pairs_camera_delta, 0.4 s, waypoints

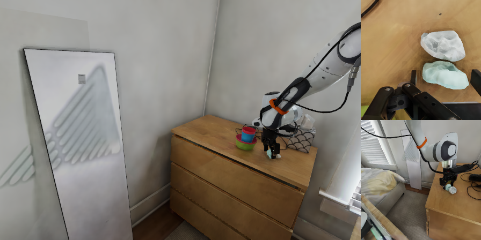R 487 187 990, 15 91 38, 6 37 -93, 75. Camera 516, 7 -93 -36

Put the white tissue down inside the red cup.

position x=-2 y=+1 z=+1 rotation rx=+0.9 ry=+5.7 rz=+2.0 grip=-60
